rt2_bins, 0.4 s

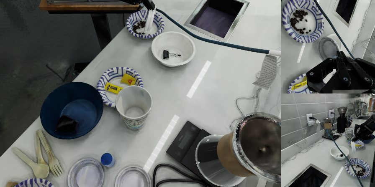R 477 273 179, 11 62 -78, 12 77 63, 7. Camera 959 240 540, -46 1 -89, 1 100 0

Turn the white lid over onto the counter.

0 141 99 109 176 118 97 254
